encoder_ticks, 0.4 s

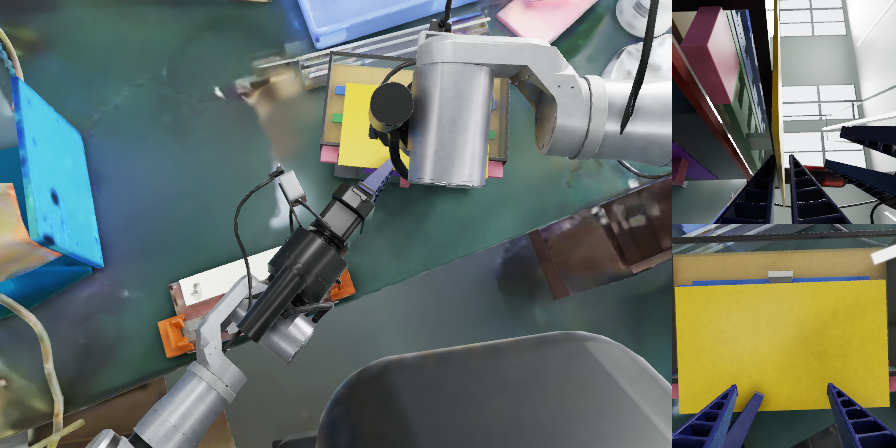R joints -85 -50 69 -107 -66 88 3, 431 -121 205, 38 -10 -92, -27 -96 0, 69. L joints -16 19 -44 -86 16 -13 -2, 418 -87 150, 71 -70 1, 0 1 100, 13. Camera 152 36 919, 24 -4 -97, -15 -99 0
1079,1477,2833,830,1297,3048,2084,69,1865,2269,1550,1072,2226,1898,2022,13

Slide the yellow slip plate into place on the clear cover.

1079,1477,2833,830,1297,3048,2084,70,1895,2294,1550,1035,2225,1898,2023,14
